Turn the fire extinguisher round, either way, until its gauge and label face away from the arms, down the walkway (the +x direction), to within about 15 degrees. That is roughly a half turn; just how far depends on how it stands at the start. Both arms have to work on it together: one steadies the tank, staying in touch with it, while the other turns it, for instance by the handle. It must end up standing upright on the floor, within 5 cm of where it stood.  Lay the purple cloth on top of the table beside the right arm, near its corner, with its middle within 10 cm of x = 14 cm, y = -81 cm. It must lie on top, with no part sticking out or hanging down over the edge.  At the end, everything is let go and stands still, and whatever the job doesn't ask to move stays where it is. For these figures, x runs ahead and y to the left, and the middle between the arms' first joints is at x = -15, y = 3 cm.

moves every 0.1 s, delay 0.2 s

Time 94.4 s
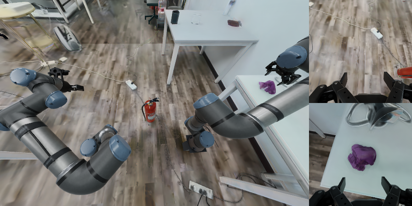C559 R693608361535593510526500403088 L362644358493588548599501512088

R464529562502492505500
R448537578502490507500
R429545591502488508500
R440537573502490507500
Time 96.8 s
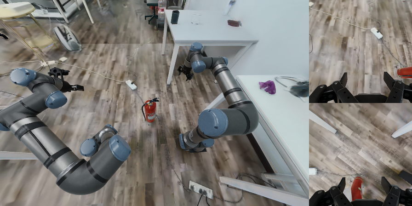C559 R568664416501599511567507426088 L362644358493588548599501512088

R383550442494489501500
R409540451495492500500
R409541443495491500500
R416539440495492500500
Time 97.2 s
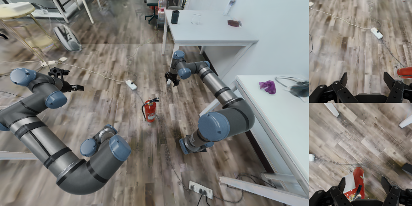C559 R540675405499600506573505431088 L362644358493588548599501512088

R421538439495492500500
R432533443496493500500
R449526455497495499500
R467517469498497499500
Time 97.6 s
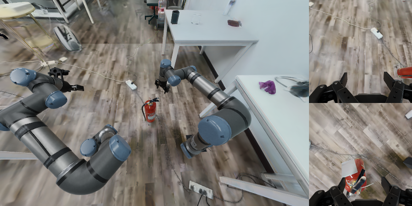C559 R519684390499600502577502436088 L362644358493588548599501512088

R481511482
R490506491
R496504496
R498502498
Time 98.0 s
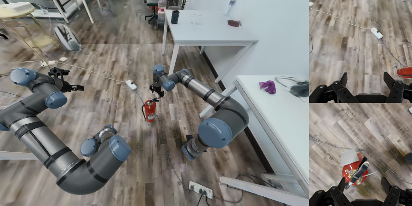C559 R509689382500600500579500439088 L362644358493588548599501512088

R499502499
hold
hold
hold
hold
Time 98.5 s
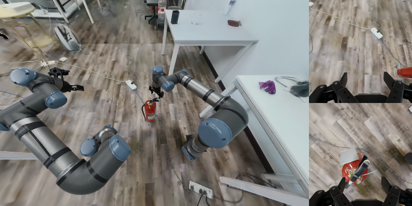C559 R509690381500600500579500439088 L362644358493588548599501512088

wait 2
L500500501
L501501505499500498500
L503502512498501495500
L505503521496501491500
L508505531494502487500
L512508540492502484500
L516513550489503481500
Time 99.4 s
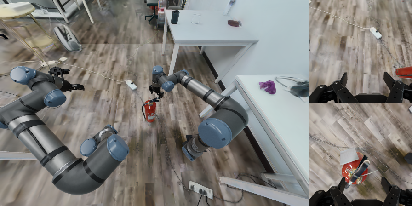C559 R509690381500600500579500439088 L362644361496589546599498512088

L521519559486503479500
L528526568483503477500
L536535575480503476500
L546545581477502476500
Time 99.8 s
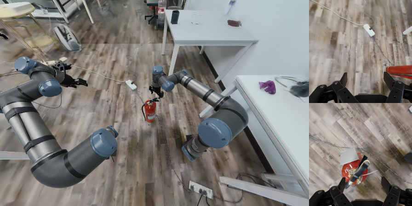C559 R509690381500600500579500439088 L365647372511591539598484510088

L557555585473502477500
L569567586470502478500
L557555566476502484500
L566565564474502485500
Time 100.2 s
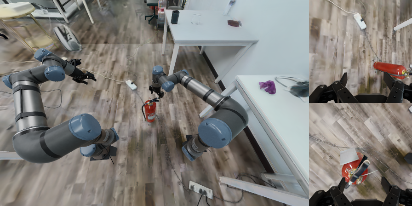C559 R509690381500600500579500439088 L375656391531593522593466513088

L577576561471502487500
L563562547477502490500
L578576547473502491500
L590589543470502492500
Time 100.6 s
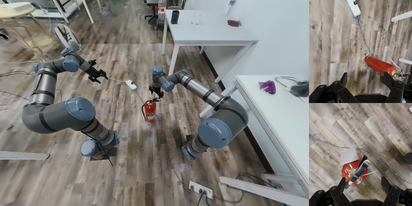C559 R509690381500600500579500439088 L390672408544590501588457520088

L575573532475502495500
L589588528472502496500
L600600520469503498500
L581582513475502499500
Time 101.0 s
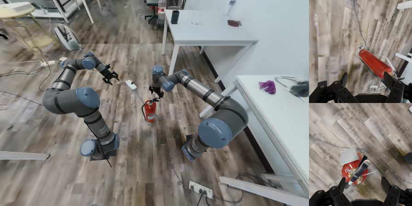C559 R509690381500600500579500439088 L409691419550584481585456528088

L593594505472503501500
L600603495471503503500
L580584493476502503500
L588594484474503504500
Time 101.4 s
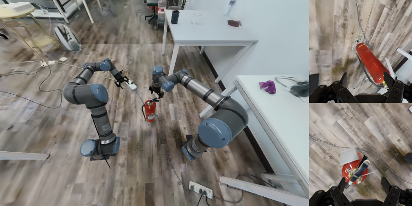C559 R509690381500600500579500439088 L430712423551577461585462536088

L590599475474503506500
L572579478479503505500
L575585469478504507500
L574587462478504508500
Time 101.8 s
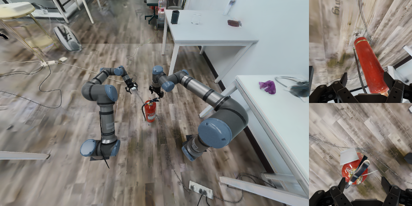C559 R509690381500600500579500439088 L451735421548568444587473541088

L574590456478504509500
L570588452479504510500
L561579453481504509500
L549565459485503508500
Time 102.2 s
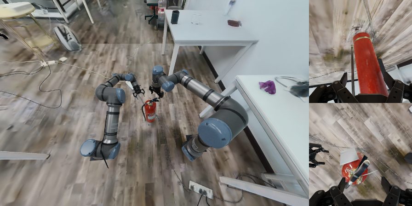C559 R509690381500600500579500439088 L469755413542559431590486542088

L535548468489502506500
L522531479493502504500
L513518487496501503500
L507509493
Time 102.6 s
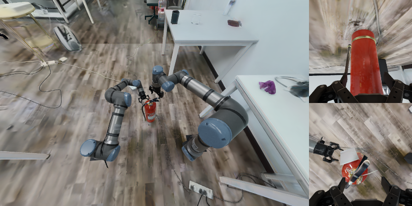C559 R509690381500600500579500439088 L482771403536552422591497541088

L504505496
L502503498
L501502499
hold
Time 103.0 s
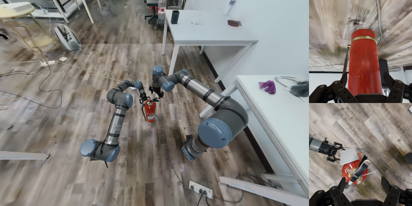C559 R509690381500600500579500439088 L484775401535550421592500540088

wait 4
L502499494
L504499489
L507499484
L508497483
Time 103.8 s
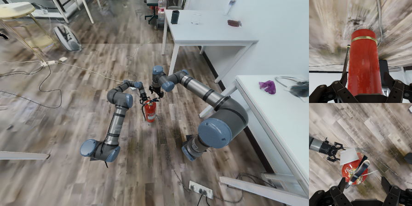C559 R509690381500600500579500439088 L484775401534550421592500540088

L509497483
L508497483
L508497485
L507497486
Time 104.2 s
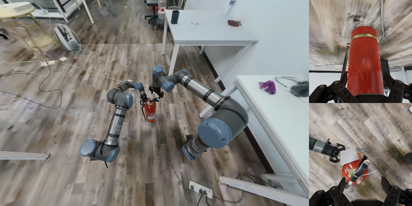C559 R509690381500600500579500439088 L486776396534550420592501540088

L506497487
L505497491
L505498492
L504498493
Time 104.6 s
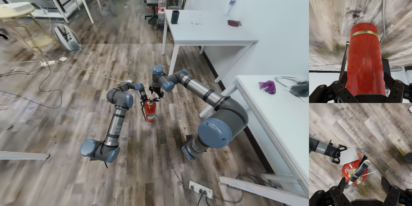C559 R509690381500600500579500439088 L488775393534550420592501540088

L504498493
L504497493
L504497493
L504497494
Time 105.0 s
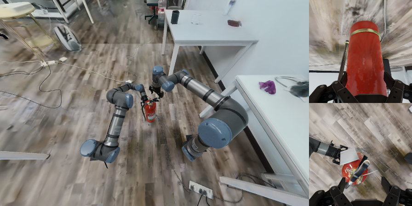C559 R509690381500600500579500439088 L489776391534550420592501540088

L504497494
L503497495
L503497496
L503497496
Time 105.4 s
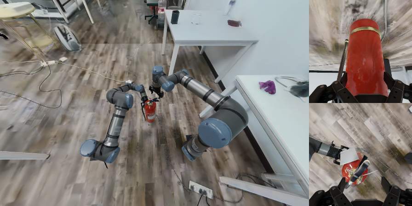C559 R509690381500600500579500439088 L489775389534550420592501540088

L502498497500500499500
L502498497
L502498497
L502497497
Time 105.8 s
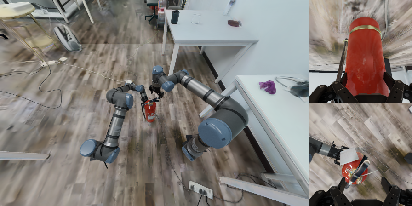C559 R509690381500600500579500439088 L490775388534550420592501540088

L502497497
L502497498
L502497498
L502497498
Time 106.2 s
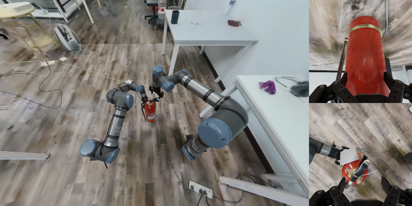C559 R509690381500600500579500439088 L490775387535549420592500540088

L502498498
L502498498
L502498498
L502497499
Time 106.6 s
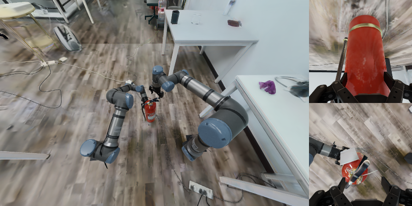C559 R509690381500600500579500439088 L491775386535549420592500540088

L502497499
L501497499
L501497499
L501497499
L501498499
L501498499
L501498500
L501498500
L501498500
L501498500
L501498500
L500498500
L501498499
L501498498
L501498497
L501498497
L501499498
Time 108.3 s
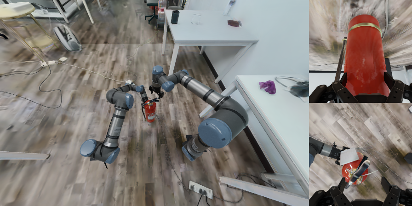C559 R509690381500600500579500439088 L491775386535550420592500540088

hold
hold
hold
R500506500500500500462
R500512500500500500462
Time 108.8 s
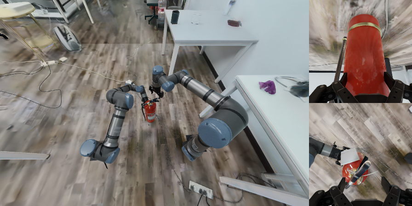C559 R509690381500600500579500439088 L491775385535550421592500540088

R500517500500501501462
R500518500
R499521500500501500473
R499523500500502500488
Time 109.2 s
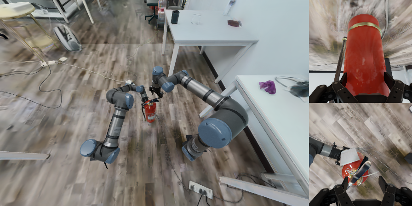C559 R509692381500600500579500439070 L492775385535550421592500540088

R499524500
R499522500
R499523500
R500523500499501500500
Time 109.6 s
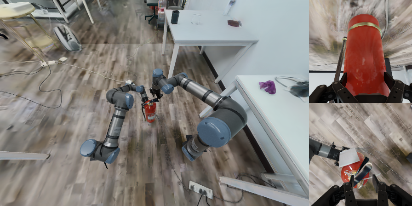C559 R509697381500600500578500438050 L492775385535550421592500540088

R500524500
R500522500499502500500
R499523500
R499523500
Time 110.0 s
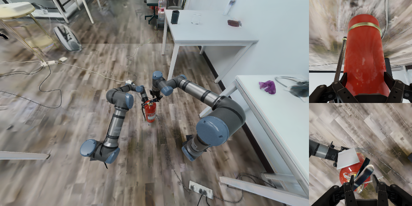C559 R508702381500600500578500437050 L492775385535550421592500540088

R499524500
R499522500500502500500
R500517500500495500500
R500511500500489500500
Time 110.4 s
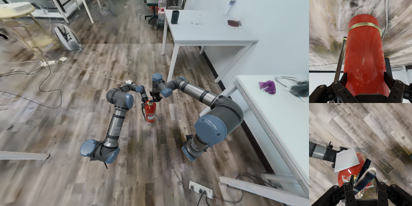C559 R508707381500600499577500436050 L492775385535550421592500540088

R500507500500485500500
R500504500500483500500
R500503500500484500500
R500502500500485500500
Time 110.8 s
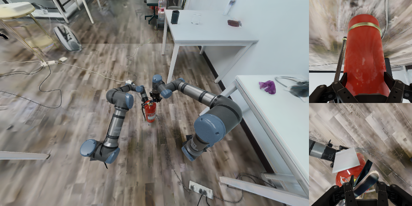C559 R508710381499600499581500442050 L492775385535550421592500540088

R499501502500485500500 L499499499500497500500
R498501504500484500500 L498499498500493500500
R498501505500483500500 L496499498500489500500
R497500507500483500500 L495500498500486500500
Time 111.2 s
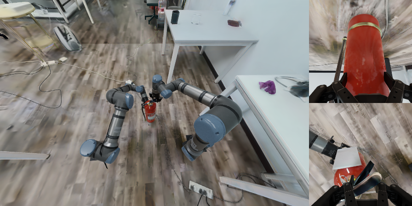C559 R508710381499600499588500453050 L492775385535550421591500541088

R497500508500483500500 L494500498500484500500
R496500508500483500500 L494500499501483500500
R496500508500482500500 L494499498501483500500
R495500508500482500500 L494499498500483500500
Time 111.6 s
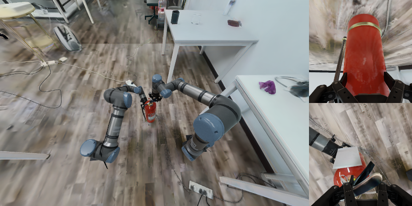C559 R508710382500600499594500465051 L491775384543550425587500550088

R495500508500482500500 L494499498500483500500
R495500508500482500500 L494499498500482500500
R495500507500482500500 L495499498500482500500
R495500507500483500500 L495499497500482500500
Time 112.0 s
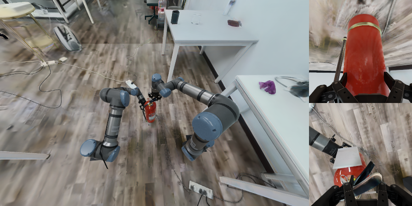C559 R507710384500600499598500480050 L490775384553550431579500561088

R494500507500483500500 L495499497500482500500
R494500507500483500500 L495499497501482499500
R493500507500482500500 L495499497501482500500
R493500506500482500500 L495500497501482500500
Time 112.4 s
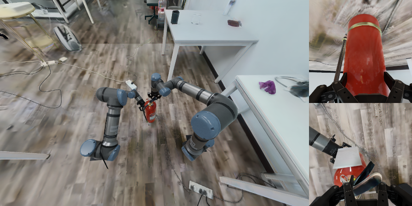C559 R506710385500600499600500494050 L489775383563550440569500572088

R493499506500482500500 L495500497500482500500
R493499506500482500500 L495499497500482500500
R493499505500482500500 L496499497500482499500
R493499505500482500500 L496499497500483499500
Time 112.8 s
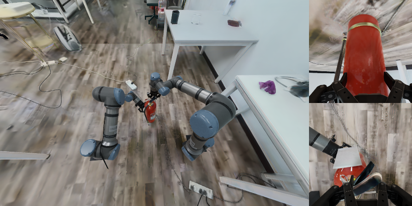C559 R504710387500600499600500509050 L488775382571550450558500582088

R492499505500482500500 L496499497500483500500
R492499505500482500500 L496499496500483500500
R492499505500483500500 L496499496500482500500
R492500505500483499500 L496499496501482500500
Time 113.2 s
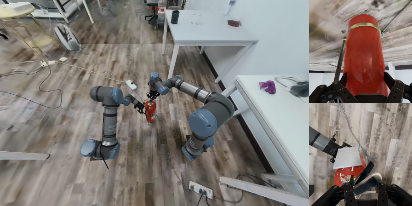C559 R502710388500600499597500523050 L487775381577550461545500589088

R491500504500483499500 L496498496501482500500
R491500504500482499500 L497498496501482500500
R491500503500482500500 L497498496500482500500
R491500503500482500500 L497498496500482499500
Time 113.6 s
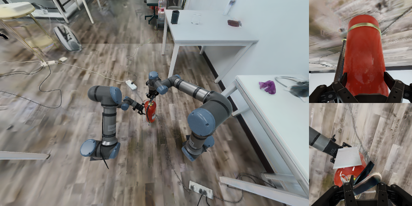C559 R500709389500600499593500537050 L486775379582550473532500595088

R491500502500482500500 L498499496500482499500
R491500502500482500500 L498500495500482499500
R491500501500482500500 L498500494500482500500
R491500501500483500500 L498500494500483500500
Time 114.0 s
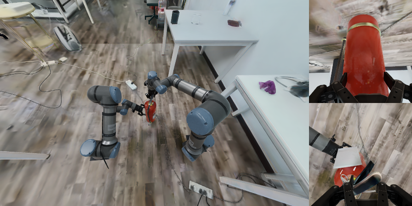C559 R499709390500600500586500550050 L486775378585550485517500598088

R493500501499487500500 L498500495500487500500
R493500501499487500500 L498500496500488500500
R494500501500488500500 L498500496500488499500
R494500501500489500500 L498500497500489500500
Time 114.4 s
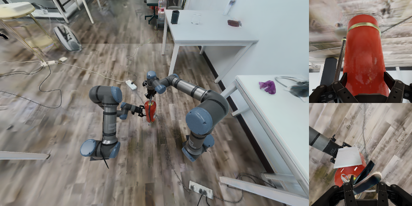C559 R497709390500600499579500562050 L486775377586550497504499600088

R494500500500489500500 L499500497500489500500
R494500500500490500500 L499500497500489500500
R495500500500490500500 L499501497500490500500
R495500500500491500500 L500501497500491500500
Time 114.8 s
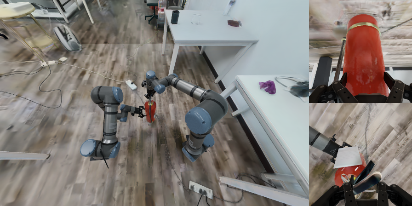C559 R495709390500600499573500569050 L486775376586550505495499600088

R495500500500491500500 L500501497500491500500
R495500500500491500500 L500501497500492500500
R495500500500491500500 L500501497500492500500
R495500500500491500500 L499500497500492500500
